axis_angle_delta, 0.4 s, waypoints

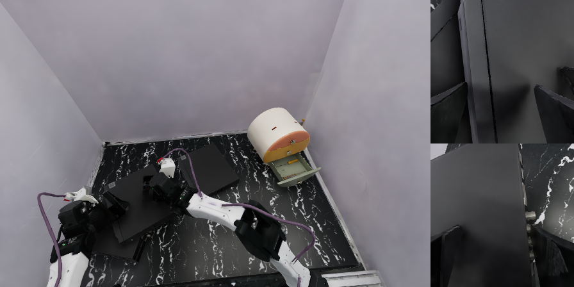R 368 204 134, 69 54 -48, 36 -83 -43, 84. L 291 338 140, 81 0 -58, 33 -83 46, 86. Camera -48 -33 873, 65 -2 -76, -7 -100 -3

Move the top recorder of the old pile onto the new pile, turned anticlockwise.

right position: -0.1 1.0 2.1; rotation: 0.37 0.07 0.93 11.6; gripper: 8.4
left position: 1.8 -2.9 2.4; rotation: -0.26 -0.49 0.83 15.9; gripper: 8.4
